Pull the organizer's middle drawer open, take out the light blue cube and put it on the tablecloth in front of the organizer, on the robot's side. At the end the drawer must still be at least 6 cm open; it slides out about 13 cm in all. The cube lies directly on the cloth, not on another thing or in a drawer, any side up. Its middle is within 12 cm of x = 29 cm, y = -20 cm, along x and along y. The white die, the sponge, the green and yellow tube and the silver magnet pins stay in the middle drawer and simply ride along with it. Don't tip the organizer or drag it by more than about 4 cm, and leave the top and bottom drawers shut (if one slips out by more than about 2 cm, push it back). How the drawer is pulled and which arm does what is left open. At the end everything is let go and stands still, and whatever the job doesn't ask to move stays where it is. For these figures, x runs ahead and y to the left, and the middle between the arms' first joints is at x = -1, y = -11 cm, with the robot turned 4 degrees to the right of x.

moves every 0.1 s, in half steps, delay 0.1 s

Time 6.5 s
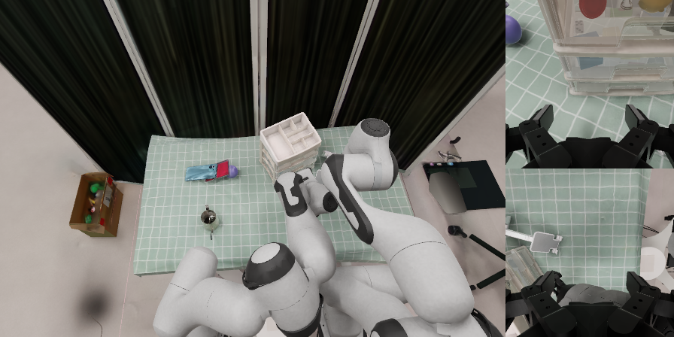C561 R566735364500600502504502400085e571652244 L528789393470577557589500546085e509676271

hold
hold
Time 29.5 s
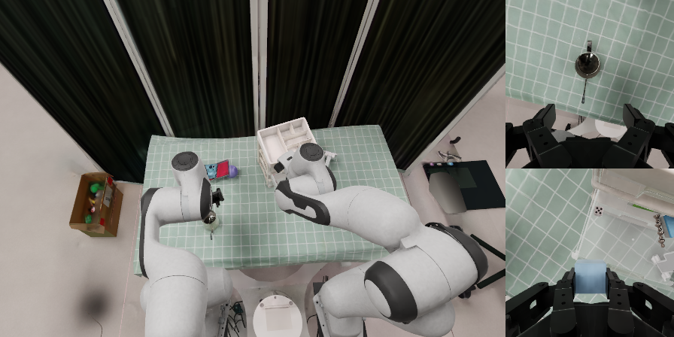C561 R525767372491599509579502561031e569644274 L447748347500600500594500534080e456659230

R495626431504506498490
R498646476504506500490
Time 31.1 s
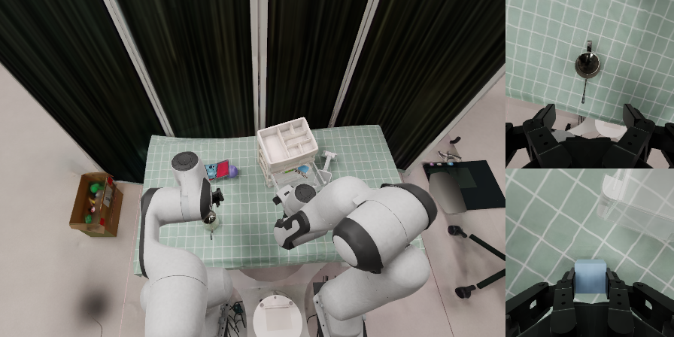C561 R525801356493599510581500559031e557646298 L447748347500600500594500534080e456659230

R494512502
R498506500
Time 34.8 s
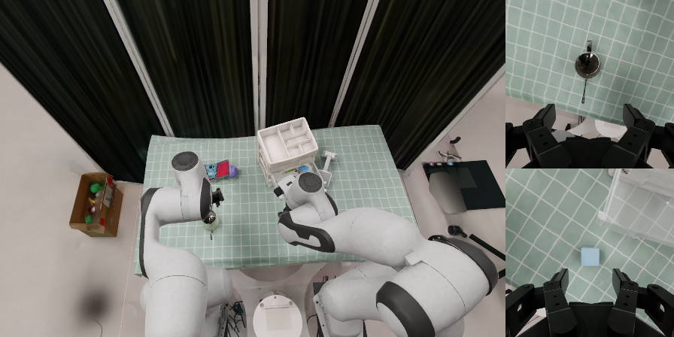C561 R525777355492599510580500559053e573644268 L447748347500600500594500534080e456659230

R496504502
R496504504
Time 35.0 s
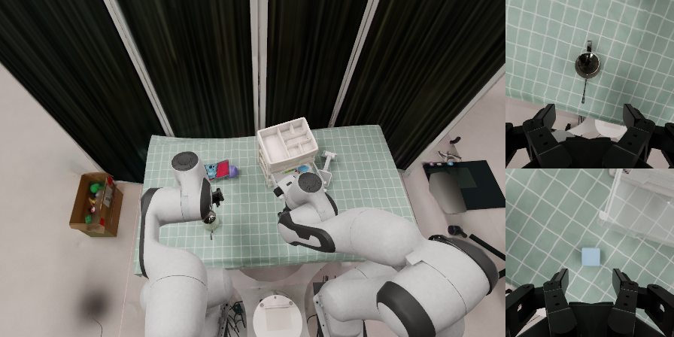C561 R525777354492599510580500560053e573644268 L447748347500600500594500534080e456659230

R498504504
R498504504
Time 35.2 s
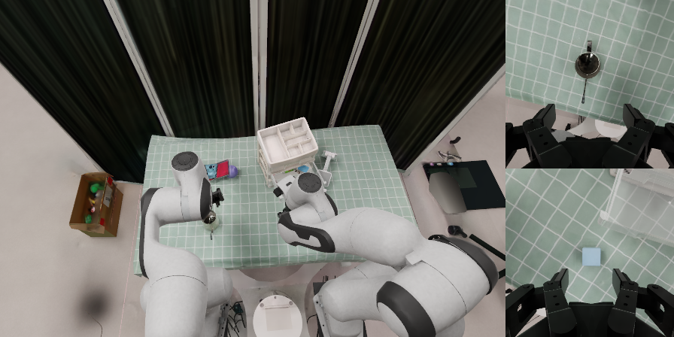C561 R525778354492599510580500560053e573644268 L447748347500600500594500534080e456659230

R498502506
R498500506
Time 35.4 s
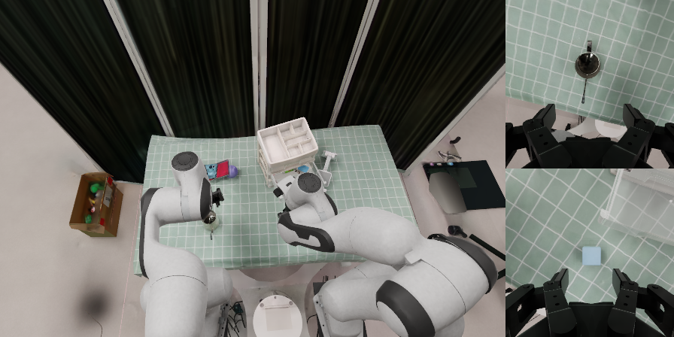C561 R525778354493599510580500560053e573644269 L447748347500600500594500534080e456659230

R497498508
R498498506
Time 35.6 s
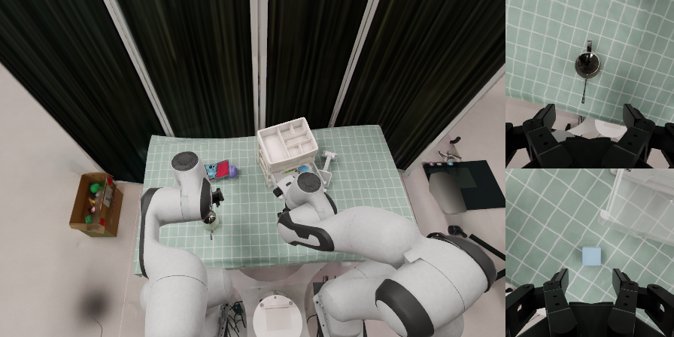C561 R525778354493599509580500560053e573644269 L447748347500600500594500534080e456659230

hold
hold
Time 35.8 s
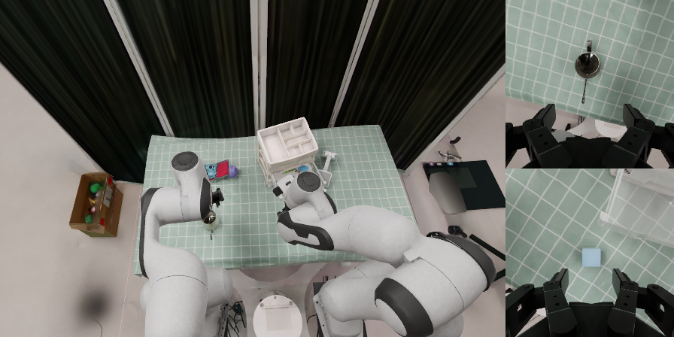C561 R524778355492599510580500560053e572644269 L447748347500600500594500534080e456659230

hold
hold
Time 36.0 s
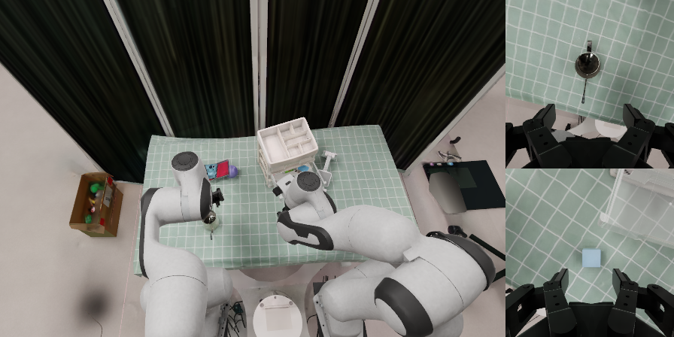C561 R524778355492599510580500560053e572644270 L447748347500600500594500534080e456659230

hold
hold
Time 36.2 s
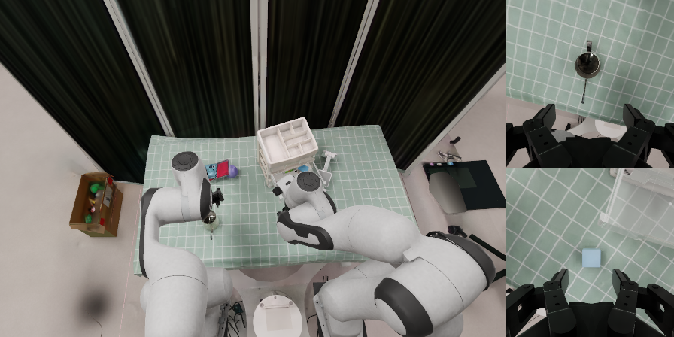C561 R524778355492599510580500560053e572644270 L447748347500600500594500534080e456659230

hold
hold
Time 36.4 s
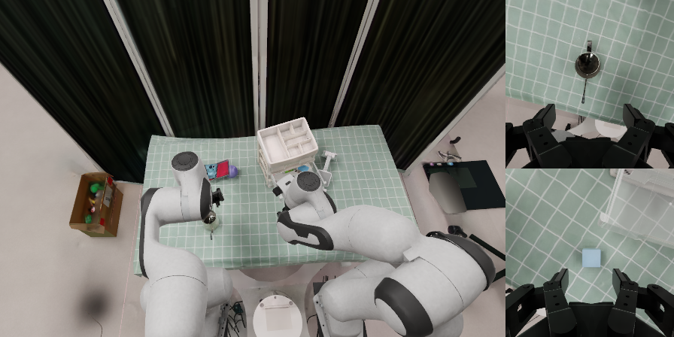C561 R524778355492599510580500560053e572644270 L447748347500600500594500534080e456659230

hold
hold
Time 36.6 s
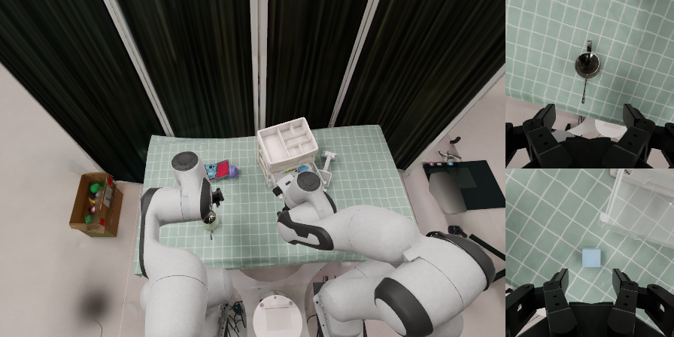C561 R524778355492599510580500560053e572644270 L447748347500600500594500534080e456659230

hold
hold
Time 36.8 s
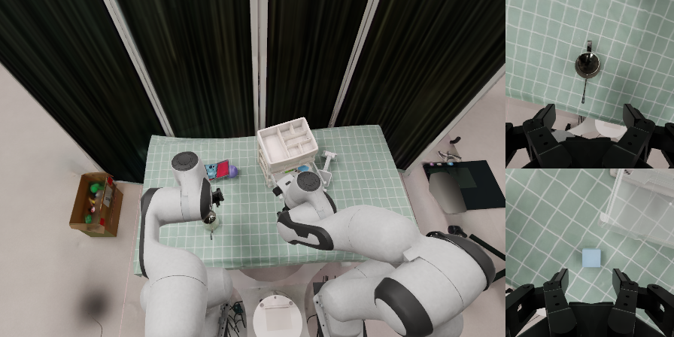C561 R524778355492599510580500560053e572644270 L447748347500600500594500534080e456659230

hold
hold
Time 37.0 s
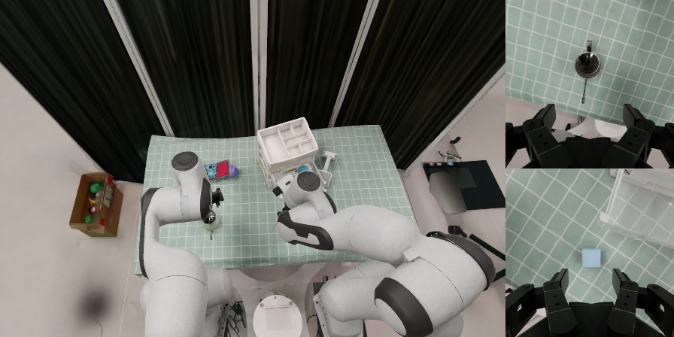C561 R524778355492599510580500560053e572644270 L447748347500600500594500534080e456659230

done
